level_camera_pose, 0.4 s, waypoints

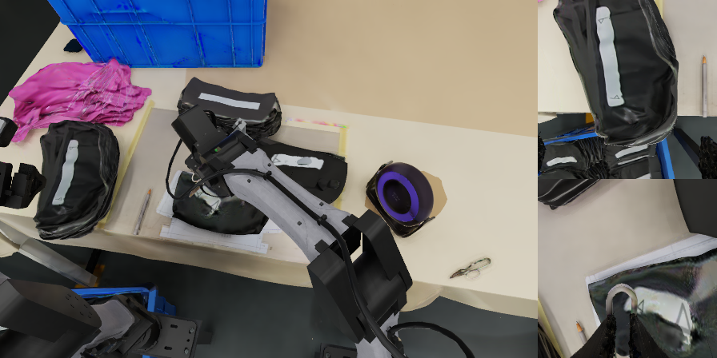R -124 640 336, -26 88 41, 73 45 -51, 11. L -432 504 250, -3 89 46, 98 12 -17, 93. Camera 752, 0 90 44, 100 0 0
R469660334474588541573545449011 L392626312497589546598512483093

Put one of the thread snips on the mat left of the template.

R429667348451573548578561487000 L392626312497589546598512483094
